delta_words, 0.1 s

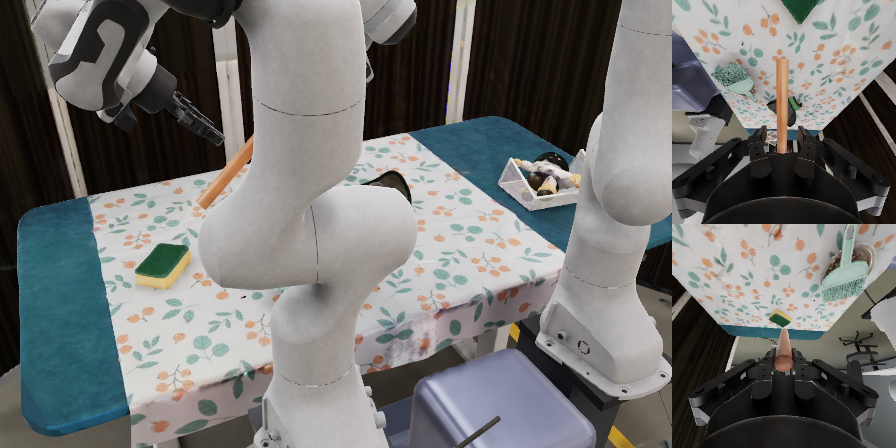R -106 451 1073, -66 67 -34, 48 3 -88, 25. L -226 455 1012, 61 73 31, -45 0 89, 50. Camera 747, 0 54 84, 100 0 0

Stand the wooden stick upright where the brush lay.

R right 50 up 2 away 7 tipaway 3 tipright 5 close 24 L left 18 up 21 near 10 tipaway 0 close 1
